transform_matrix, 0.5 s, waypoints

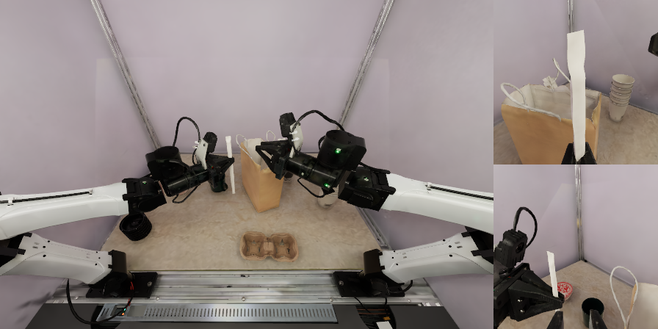R 214 -47 414, 62 79 3, 79 -62 -4, 22. L 244 48 344, 61 -79 -3, -79 -61 3, 5. Camera -155 -4 663, 77 0 -64, 0 -100 0
right matrix: 0.013 0.786 0.618 0.214 -0.043 -0.617 0.786 -0.047 0.999 -0.036 0.026 0.414; gripper: 0.022
left matrix: 0.045 -0.792 0.610 0.244 -0.006 -0.610 -0.792 0.048 0.999 0.032 -0.032 0.344; gripper: 0.005

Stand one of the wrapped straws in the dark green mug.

right matrix: 0.285 0.655 0.700 0.270 0.132 -0.750 0.648 -0.100 0.949 -0.092 -0.301 0.386; gripper: 0.061
left matrix: 0.249 -0.760 0.600 0.331 0.032 -0.613 -0.789 0.082 0.968 0.216 -0.128 0.308
